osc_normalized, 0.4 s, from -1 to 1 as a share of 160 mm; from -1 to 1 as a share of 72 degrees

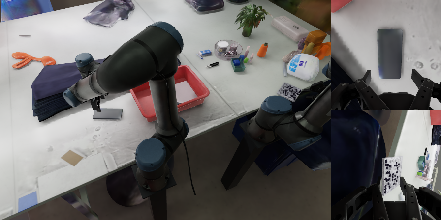R 84 -680 58, 68 33 -65, 57 31 76, 43. L 456 431 81, 0 0 -100, -91 41 0, 87. Camera -375 392 964, 58 -24 -78, -39 -92 -1

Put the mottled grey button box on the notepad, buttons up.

[-0.007, -0.004, -0.001, -0.002, -0.003, -0.001, 0.04, 0.000, 0.000, 0.000, 0.000, 0.000, 0.000, -1.00]
